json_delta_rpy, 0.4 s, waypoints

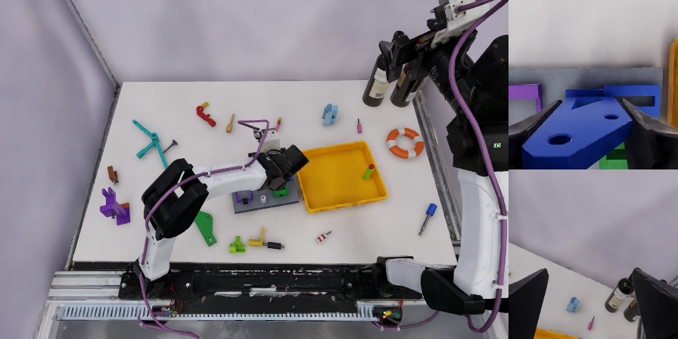R 327 -245 566, 94 34 8, 30 -92 26, 84. L 325 -2 65, 69 12 -71, 17 -98 1, 52. Camera -170 12 970, 49 3 -87, 1 -100 -3

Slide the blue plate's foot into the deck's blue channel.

{"right": {"position": {"x": 0.0, "y": 0.0, "z": 0.2}}, "left": {"position": {"x": 2.9, "y": -1.6, "z": 0.3}, "rotation": {"roll": 0.3, "pitch": 0.0, "yaw": -0.4}, "grip": 0.79}}
